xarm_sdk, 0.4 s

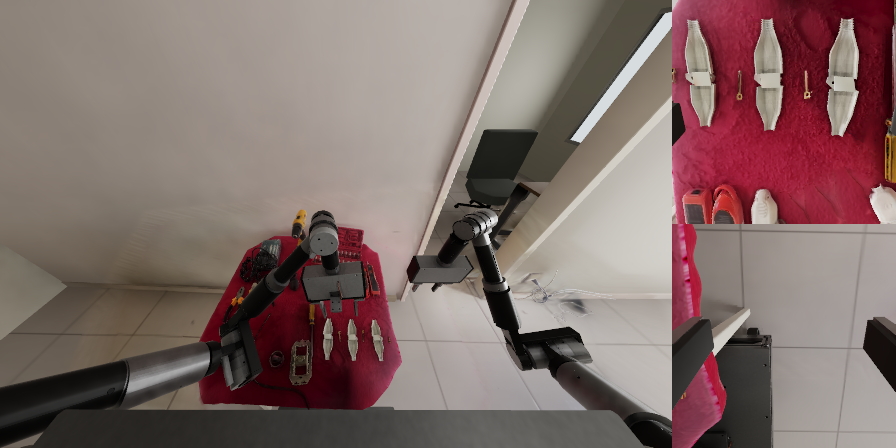R 495 -299 142, 9 0 -100, 0 -100 0, 59. L 394 -11 185, -19 -14 -97, 0 99 -14, 81. Base. Camera 139 1 718, 77 0 -63, 0 -100 0
right.set_servo_cartesian([495.4, -299.3, 141.5, 179.9, -5.3, 0.1])
right.set_gripper_position(615)
left.set_servo_cartesian([393.7, -11.4, 184.5, -171.9, -10.6, 178.7])
left.set_gripper_position(843)
base.move(0.0, 0.0, 0.0)

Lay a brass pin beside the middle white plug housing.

right.set_servo_cartesian([495.3, -299.2, 141.6, 180.0, -5.3, 0.1])
right.set_gripper_position(625)
left.set_servo_cartesian([395.3, -10.2, 187.4, -172.0, -10.6, 178.8])
left.set_gripper_position(850)
